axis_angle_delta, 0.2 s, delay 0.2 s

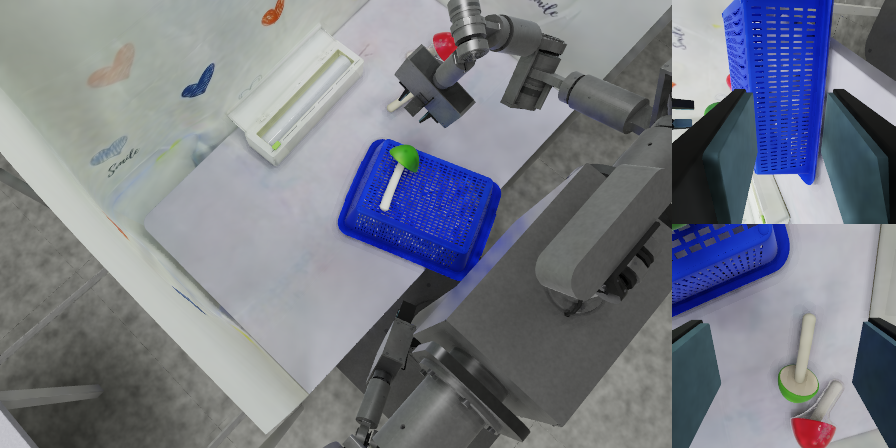R 399 -244 210, 25 1 -97, 97 0 25, 56. L 113 90 129, 31 -85 -42, -15 39 -91, 28. Camera 142 271 1234, 18 -19 -96, -72 -69 0

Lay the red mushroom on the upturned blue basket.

right position: 5.4 -9.5 -1.0; rotation: 0.29 0.25 -0.92 23.1; gripper: 6.5
left position: -0.2 0.1 -0.2; rotation: -0.69 0.50 -0.52 0.3; gripper: 2.8
